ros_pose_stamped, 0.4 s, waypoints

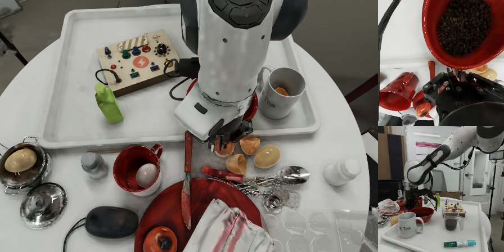R 782 28 30, 9 2 -100, 0 100 2, 17. Camera 994 -33 546, -45 0 -89, 1 100 0
pose: {position: {x: 0.7820, y: 0.0277, z: 0.0302}, orientation: {x: 0.000, y: 0.999, z: 0.009, w: 0.043}}
gripper: {position: 0.0165}

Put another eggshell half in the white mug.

pose: {position: {x: 0.7889, y: 0.0244, z: 0.0286}, orientation: {x: -0.002, y: 0.998, z: 0.000, w: 0.057}}
gripper: {position: 0.0000}
